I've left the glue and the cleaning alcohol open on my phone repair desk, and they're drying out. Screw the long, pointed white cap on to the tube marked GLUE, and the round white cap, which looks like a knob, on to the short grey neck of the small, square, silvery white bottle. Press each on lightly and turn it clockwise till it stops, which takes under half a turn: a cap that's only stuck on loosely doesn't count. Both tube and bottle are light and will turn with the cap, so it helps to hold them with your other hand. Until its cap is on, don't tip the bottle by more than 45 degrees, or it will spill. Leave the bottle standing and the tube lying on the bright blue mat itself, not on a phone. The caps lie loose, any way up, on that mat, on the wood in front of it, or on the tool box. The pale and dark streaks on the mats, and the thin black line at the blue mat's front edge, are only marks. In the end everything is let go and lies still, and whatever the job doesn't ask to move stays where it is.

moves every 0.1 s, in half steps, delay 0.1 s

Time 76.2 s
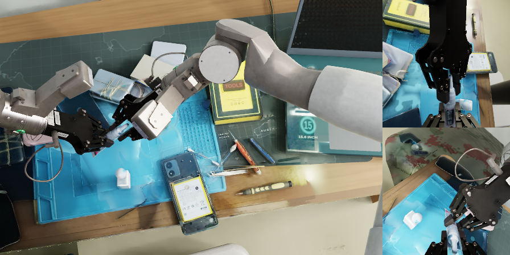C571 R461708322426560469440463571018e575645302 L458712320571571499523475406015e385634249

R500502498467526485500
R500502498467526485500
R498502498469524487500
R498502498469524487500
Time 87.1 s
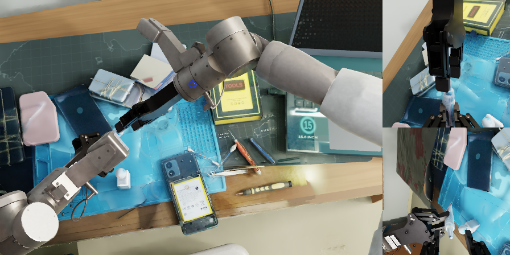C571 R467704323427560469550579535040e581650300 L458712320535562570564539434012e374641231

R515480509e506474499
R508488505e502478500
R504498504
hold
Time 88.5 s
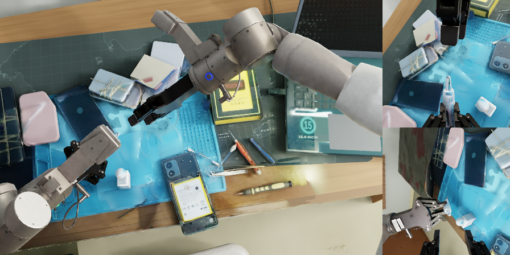C571 R473701325426560469549580535040e584646299 L453718316530575559567528431012e374639230

R516500505 L486512495482494504490
R514500503 L486512495482494504490
R508500501 L488512495482492504490
Re496484502 L488512495482492504490
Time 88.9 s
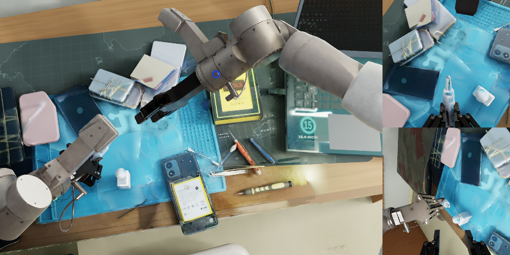C571 R476701326426560469550579535040e585645298 L449722313524584548570519431012e376637234

Re494480503 L488514497482494504490e508504519
L488514497482492504490e510504521
L491516493482492504490
L489516493481492506490
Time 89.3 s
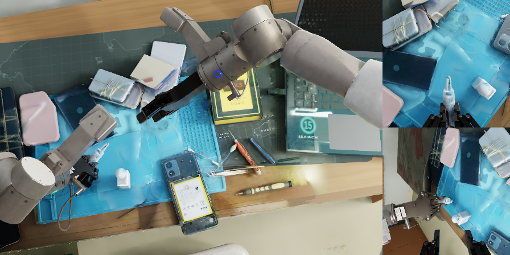C571 R477701327426560470550579535040e585642298 L446726311518592534574510433012e378637239

L486518495481492506490
Re492484503 L488518495481492506490
Re492482503 L489518493481492506490e525478534
L488520495481492506490e531472537
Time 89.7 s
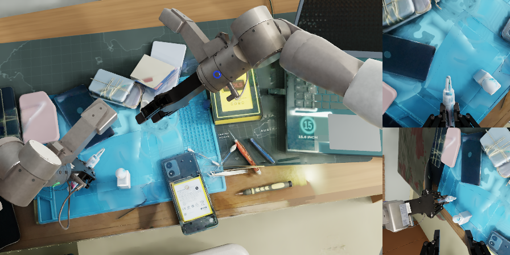C571 R476701326426560469550579535040e585641298 L444731308512597520577503437012e382636244

L486520499481490508490
L488520497481490510490
L494522499489496507490
L498524502e520486520
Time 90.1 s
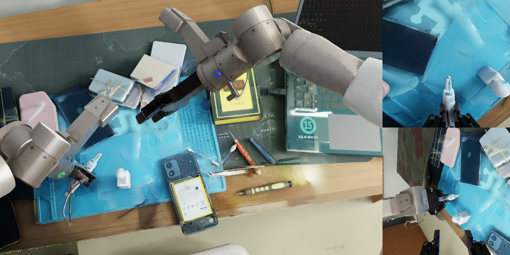C571 R476701326426560469550579535040e585640298 L442735308506599510581501441012e387633250

Re492482501 L498522498e517480513
Re492482503 L496512502
L498508504
L502506504
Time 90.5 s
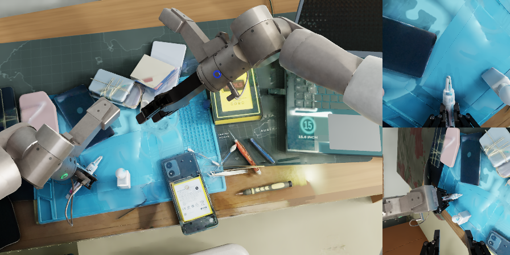C571 R476701326426560469550579535040e584638298 L441739307506599509581501441012e390631253

L502504500500498500529
L502500500500500500529e508490505
L502500500500500500522e506490503
L500498504500500500505
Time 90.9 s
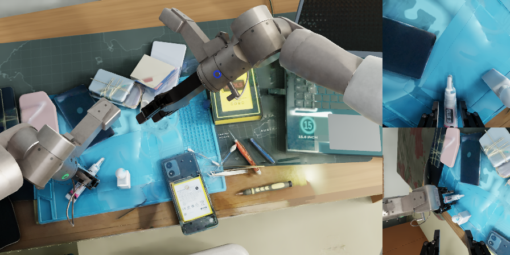C571 R476701326426560469550579535040e584638298 L441739307506599508581500441039e390631253

hold
hold
hold
L500492500
L500486498
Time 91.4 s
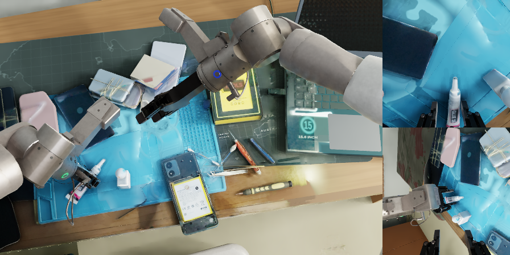C571 R476701326426560469550579535040e584638298 L441739308506599508581500441039e390630253

L498478498
L498472500
Re492488501 L500474502
Re492486501 L500476500e504474494
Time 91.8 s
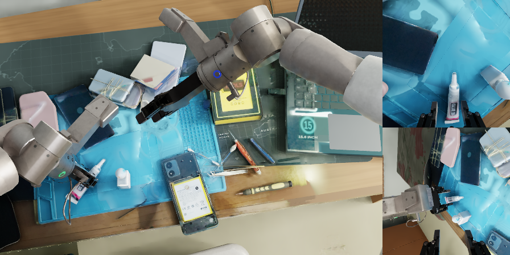C571 R476701326426560469550580535040e584638298 L441734307506599508581500441039e390627252

L500478498e506472495
L498478500
L498480500
L498482498
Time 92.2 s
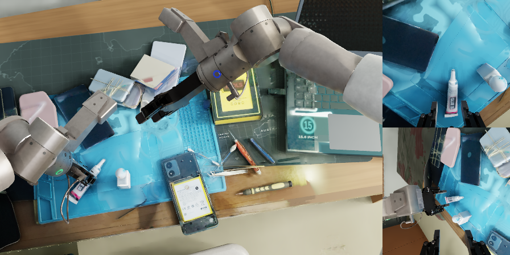C571 R476701326426560469550579535040e583636298 L441730307506599509581500441039e390624251

L500484500
L500488500
L500488500
Re492488501 L500486498e506480497
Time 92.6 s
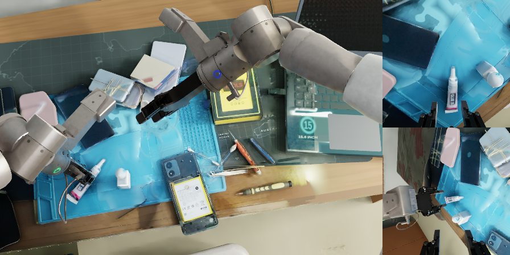C571 R476701326426560469550579535040e583636298 L441728307506599508581500441039e391622250

Re492488501 L502486500e508480497
L498490502
L498492500
L498494498
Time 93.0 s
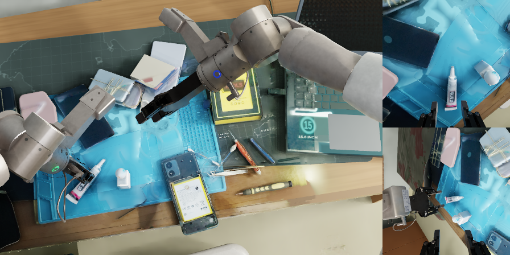C571 R476701326426560469550579535040e583635298 L441725307506599509581500441039e391620250

L498494498
L500494498
L500492498
L500492498
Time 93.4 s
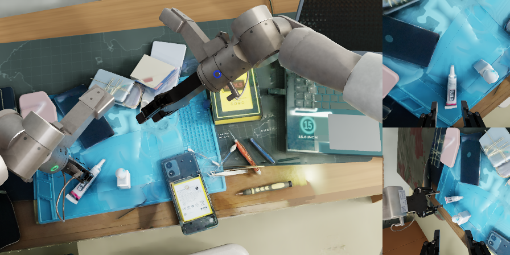C571 R476701326426560469550579535040e583635298 L441724307506599508581500441039e391619249

L500492500
L500492500
L500492500e506486497
Re494490501 L500492500e506484497
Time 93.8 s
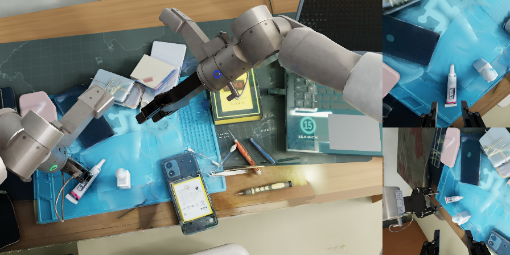C571 R476701326426560469550579535040e583634298 L441723307506599508581500441039e391618249

Re492490501 L498494500
L498494498
hold
hold
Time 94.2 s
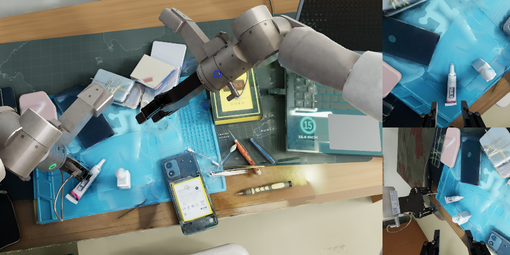C571 R476701326426560469550579535040e582633298 L441722307506599509581500441039e392616248

hold
hold
hold
hold
hold
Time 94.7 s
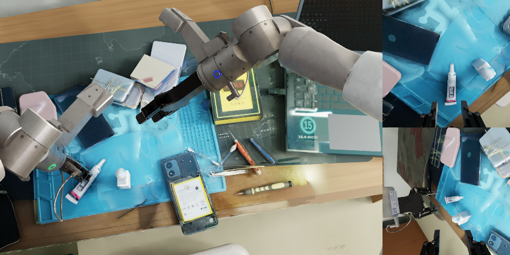C571 R476701326426560469550579535040e582633298 L441721307506599509581500441039e392616248

hold
hold
hold
hold
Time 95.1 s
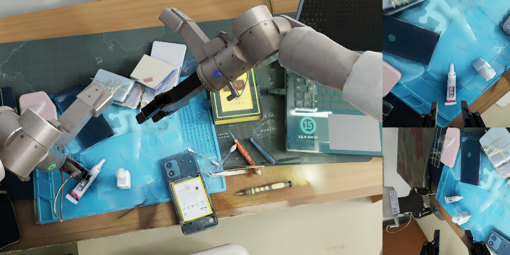C571 R476701326426560469550579535040e582633298 L441721307506599508581500441039e392616248

hold
hold
hold
hold
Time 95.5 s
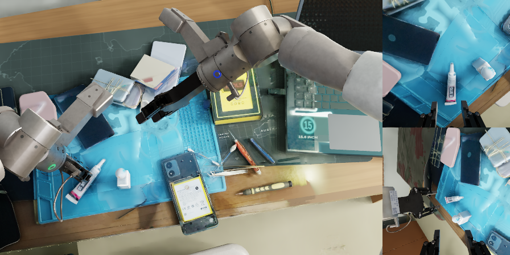C571 R476701326426560469550579535040e582633298 L441721307506599508581500441039e392616248

hold
hold
hold
hold
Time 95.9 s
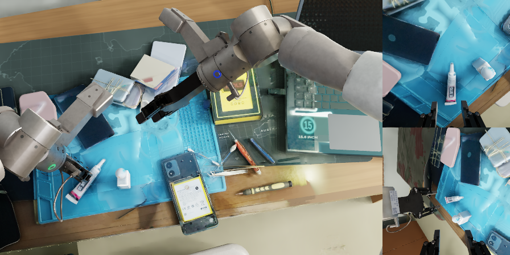C571 R476701326426560469550579535040e582633298 L441721307506599508581500441039e392616248

done
